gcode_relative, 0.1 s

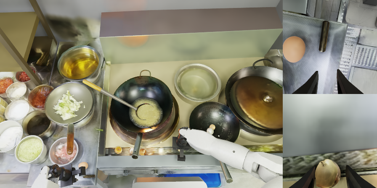R 473 -144 8, -5 0 -100, 9 100 0, 44. L 286 436 108, 5 -27 -96, -98 -18 0, 28. Camera 73 54 1372, 50 2 -87, 0 -100 -2

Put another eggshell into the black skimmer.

T1 G91 G1 X0.0 Y0.3 Z-0.7 A0.0 B0.0 C0.0 S38.5
T2 G91 G1 X0.0 Y0.0 Z0.0 A0.0 B0.0 C0.0 S27.9
